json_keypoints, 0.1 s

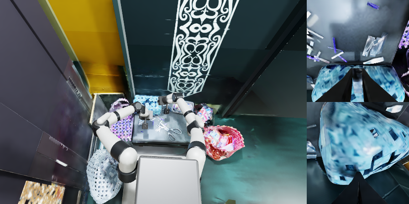R 576 28 113, 26 58 -77, -41 79 45, 0. L 437 113 89, 15 1 -99, -2 100 1, 15. Camera -149 21 1340, 51 3 -86, 6 -100 0
{"right": {"points": [544.7, -41.4, 205.6, 580.5, 20.1, 108.5, 572.3, 35.9, 117.5]}, "left": {"points": [418.6, 111.8, 207.5, 436.8, 131.0, 89.1, 437.4, 95.8, 88.8]}}

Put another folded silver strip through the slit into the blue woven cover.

{"left": {"points": [412.2, 113.7, 224.8, 453.2, 131.6, 112.4, 454.3, 100.6, 112.2]}}
